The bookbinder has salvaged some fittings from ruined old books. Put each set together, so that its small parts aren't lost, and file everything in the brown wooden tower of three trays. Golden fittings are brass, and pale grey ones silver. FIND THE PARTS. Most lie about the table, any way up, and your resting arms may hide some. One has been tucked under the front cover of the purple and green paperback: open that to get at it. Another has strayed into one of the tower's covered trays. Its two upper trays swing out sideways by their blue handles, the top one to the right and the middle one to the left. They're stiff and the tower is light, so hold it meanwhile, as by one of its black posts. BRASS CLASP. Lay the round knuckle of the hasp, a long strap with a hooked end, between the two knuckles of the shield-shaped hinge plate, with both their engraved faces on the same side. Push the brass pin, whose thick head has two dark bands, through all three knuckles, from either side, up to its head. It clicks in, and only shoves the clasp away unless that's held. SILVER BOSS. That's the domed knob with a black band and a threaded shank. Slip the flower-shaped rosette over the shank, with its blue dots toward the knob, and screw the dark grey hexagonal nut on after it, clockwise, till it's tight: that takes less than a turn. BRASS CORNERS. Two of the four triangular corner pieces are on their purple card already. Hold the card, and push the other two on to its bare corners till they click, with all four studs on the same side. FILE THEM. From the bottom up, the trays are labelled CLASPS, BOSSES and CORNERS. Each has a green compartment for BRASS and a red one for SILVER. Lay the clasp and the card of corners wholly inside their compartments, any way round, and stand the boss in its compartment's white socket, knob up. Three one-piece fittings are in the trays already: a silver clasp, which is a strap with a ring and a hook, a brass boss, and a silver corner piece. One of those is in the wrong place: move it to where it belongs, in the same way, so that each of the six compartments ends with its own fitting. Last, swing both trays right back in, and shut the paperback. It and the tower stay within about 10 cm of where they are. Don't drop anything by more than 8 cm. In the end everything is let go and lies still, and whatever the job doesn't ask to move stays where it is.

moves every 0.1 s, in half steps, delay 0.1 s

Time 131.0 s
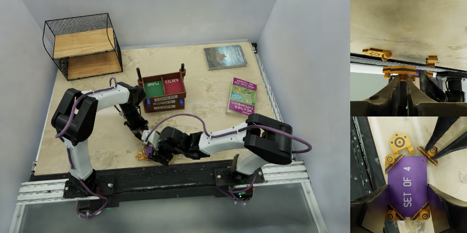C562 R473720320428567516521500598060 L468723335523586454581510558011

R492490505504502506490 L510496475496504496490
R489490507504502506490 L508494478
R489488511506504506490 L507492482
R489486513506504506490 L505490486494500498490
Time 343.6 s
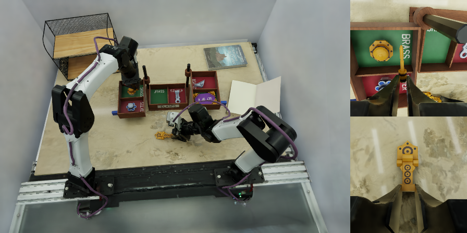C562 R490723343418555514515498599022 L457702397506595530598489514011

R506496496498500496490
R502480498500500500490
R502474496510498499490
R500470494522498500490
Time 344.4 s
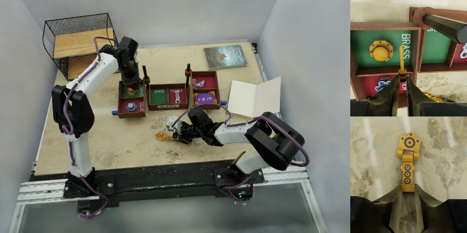C562 R493724340423560521515485598022 L457702397506595530598489514011

R489466517558496506490
R489466519541498509490
R491468519527498510490
R489468517521500512490
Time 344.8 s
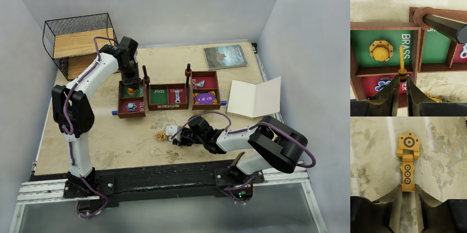C562 R493724340423557528512469594022 L457702397506595530598489514011

R489468515519498511490
R489468515519498511490
R487468513517498513490
R485470511513498513490
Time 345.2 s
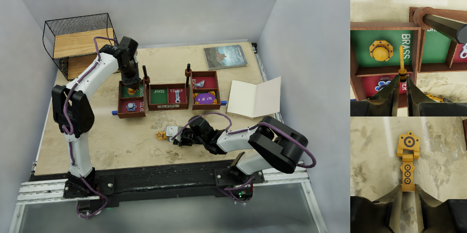C562 R494724341424557531512465593022 L457702397506595530598489514011

R481470509509498513490
R479472507507498513490
R482476505505498510490
R488484501504498506490
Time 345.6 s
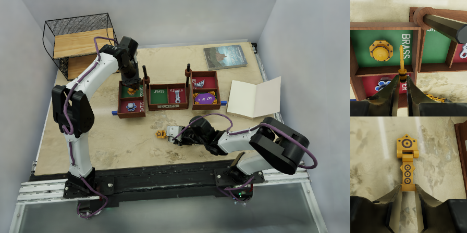C562 R492722342421552533513462591022 L457702397506595530598489514011

R492492499
R496496500
hold
hold
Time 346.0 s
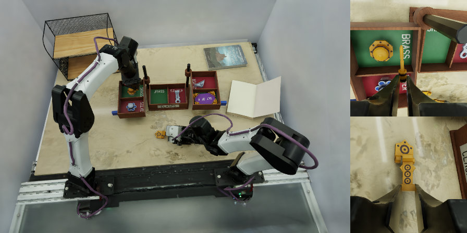C562 R491721342421551533513461591022 L457702397506595530598489514011

hold
R498506504
R497510510498502500490
R497510512
R497512510
R495510508
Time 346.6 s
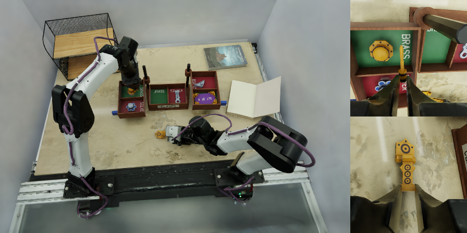C562 R491722342421552533513461591022 L457702397506595530598489514011

R496506504
R496508500
R496506496
R500510496
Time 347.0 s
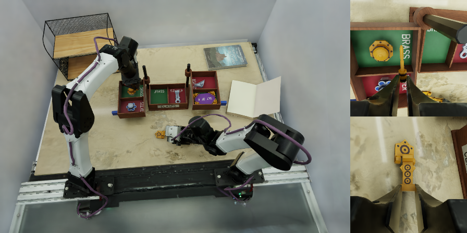C562 R490722343420550534514460591022 L457702397506595530598489514011

R502512494
R504514496
R506516496496504498490
R508516497496504498490
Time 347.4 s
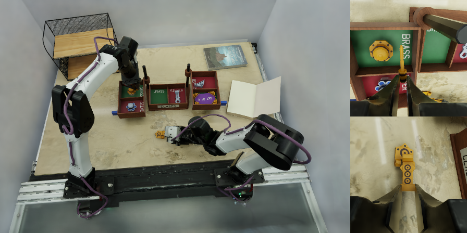C562 R490721342419549533513460591022 L457702397506595530598489514011

R508518497496504498490
R510516497496504496490
R508514495
R506508496
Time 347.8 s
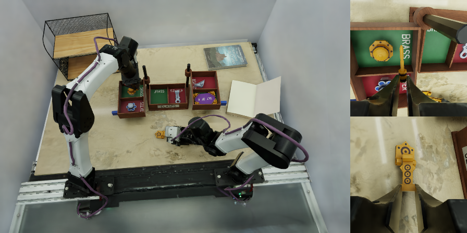C562 R490723342420550534514461591022 L457702397506595530598489514011

R504506496
R504504498
hold
hold
